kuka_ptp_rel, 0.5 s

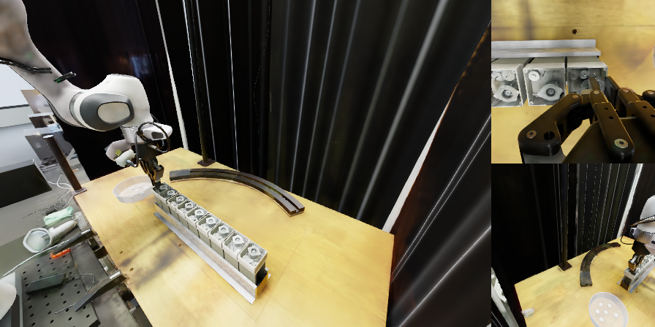R joints 4 4 6 -149 -3 153 10, 431 81 137, -1 0 -100, -4 100 0, 14. Camera 250 -518 501, 65 58 -48, 66 -75 -2

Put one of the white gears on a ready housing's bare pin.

PTP_REL {A1 -0.19, A2 1.21, A3 0.01, A4 0.35, A5 -0.38, A6 0.85, A7 0.17}
GRIP(0.0)
